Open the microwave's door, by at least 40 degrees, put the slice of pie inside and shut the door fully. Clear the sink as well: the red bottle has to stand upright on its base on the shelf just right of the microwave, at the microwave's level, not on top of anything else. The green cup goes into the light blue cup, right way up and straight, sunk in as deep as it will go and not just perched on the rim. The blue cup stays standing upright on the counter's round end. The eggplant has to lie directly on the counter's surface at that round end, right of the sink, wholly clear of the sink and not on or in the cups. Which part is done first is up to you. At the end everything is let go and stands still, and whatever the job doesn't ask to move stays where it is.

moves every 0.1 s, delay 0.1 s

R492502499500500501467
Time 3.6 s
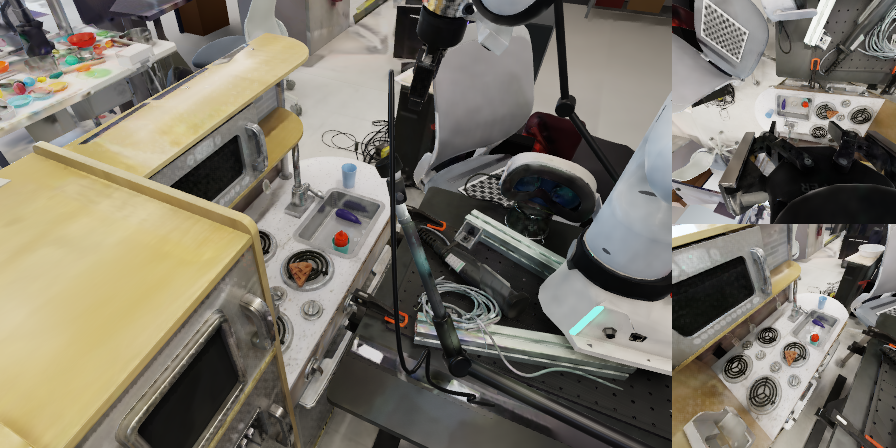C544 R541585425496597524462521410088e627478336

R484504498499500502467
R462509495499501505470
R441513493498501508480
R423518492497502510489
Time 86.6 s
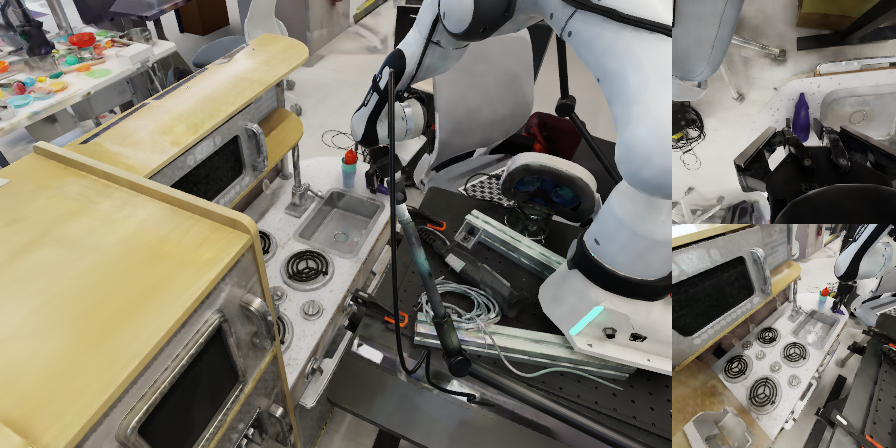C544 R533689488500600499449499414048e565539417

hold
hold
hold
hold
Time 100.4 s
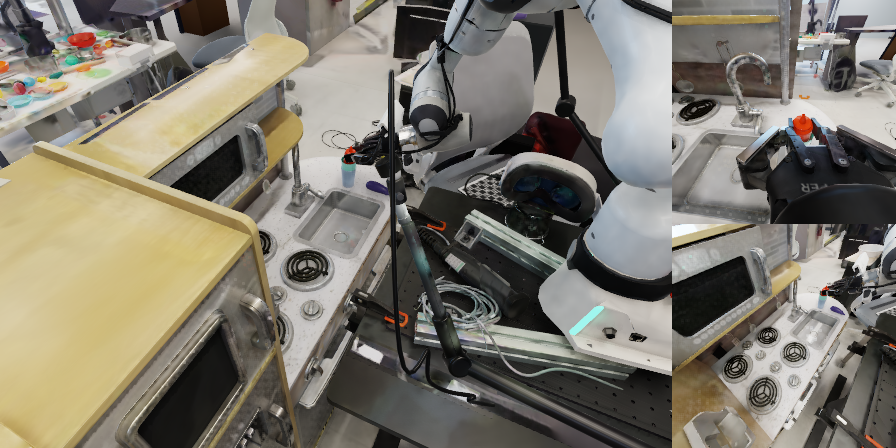C544 R509663497415541532534499594036e580532422

R503474494
R503467493
R503455492
R503446491
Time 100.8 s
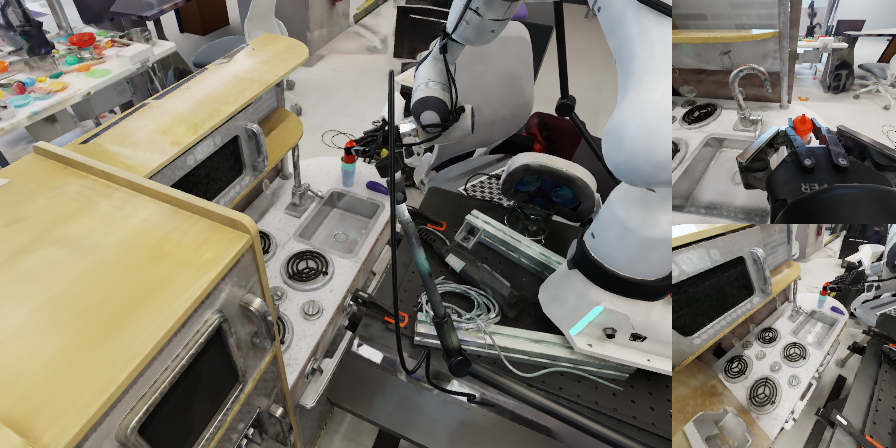C544 R509656497414541532534498594036e581527420

R497436482
R492430473
R485426460
R480424450
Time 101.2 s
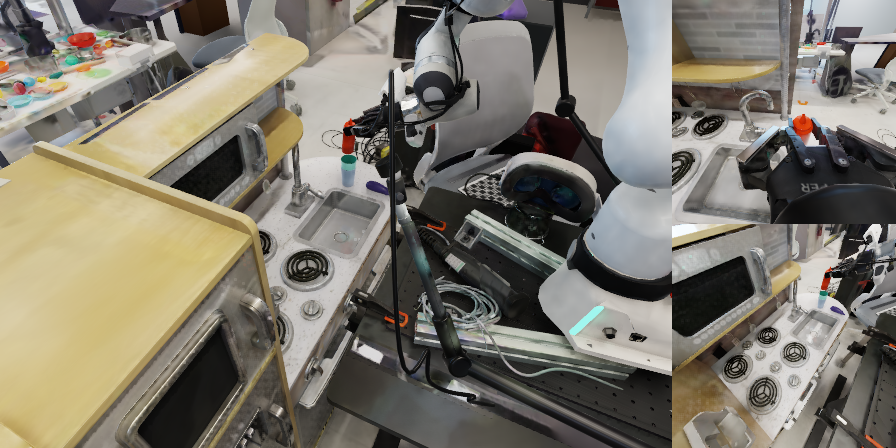C544 R507639496414540532534498594036e582514414

R476430439
R473437431497500500490
R471449423
R471458419498499500490
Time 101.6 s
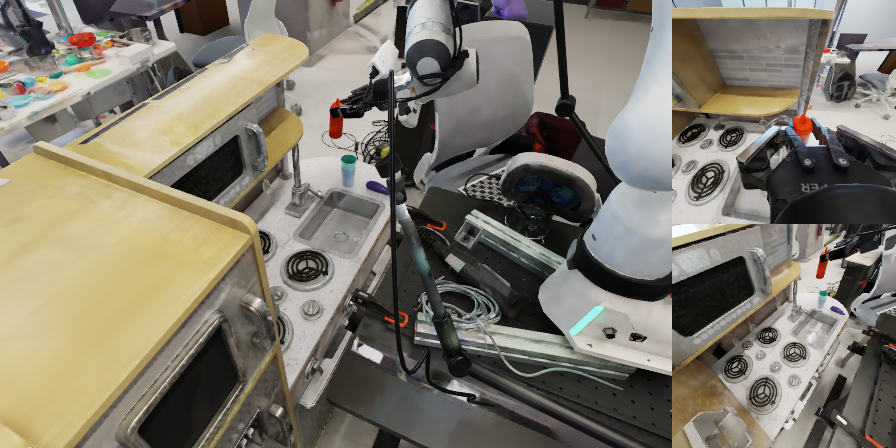C544 R498619481414541530533499594036e582498401

R470466422
R470470428
R467477447
R463483464501500500490
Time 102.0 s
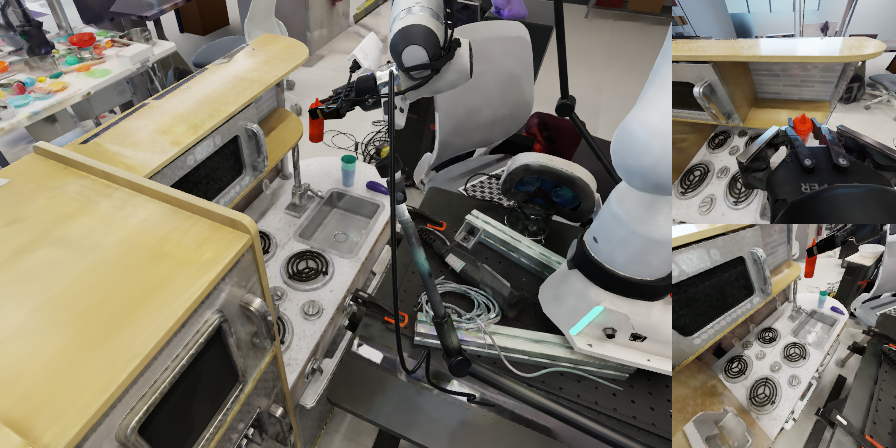C544 R486609459414542528532501595036e581489388

R459491487
R455499503
R455504515
R454510520
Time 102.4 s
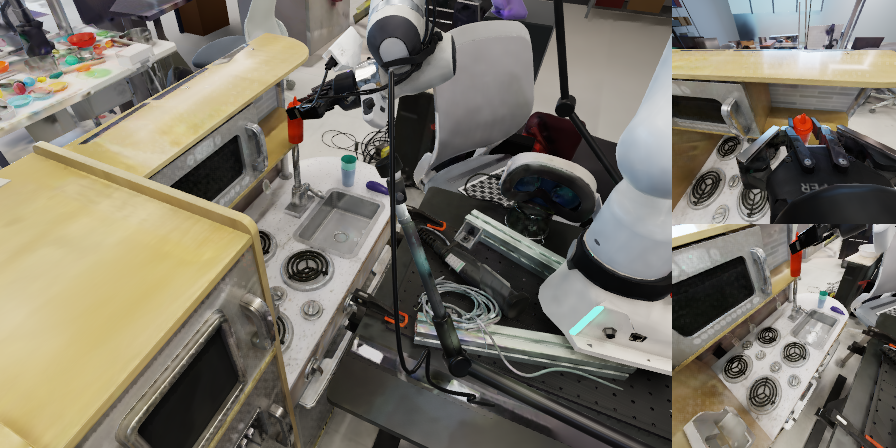C544 R475604452413541527530501595036e579487384

R461514519
R468517517
R476518514
R481517512
